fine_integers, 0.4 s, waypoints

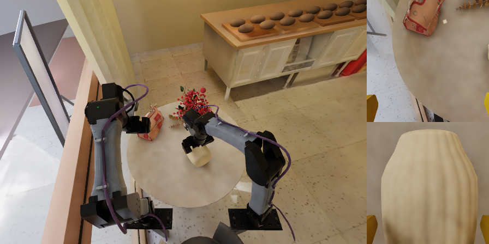R 309 9 104, 17 10 -98, 48 -88 -1, 93. L 276 272 303, 45 0 -89, 0 -100 0, 93. Camera -121 50 820, 63 3 -77, 1 -100 -3
30895,910,10383,-29823,-7554,-2849,9300,27569,27217,30346,-30524,-5,-7291,9300

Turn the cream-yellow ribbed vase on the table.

30697,708,9383,-29847,-7518,-2839,8065,27566,27214,30348,-30525,-4,-7291,9300
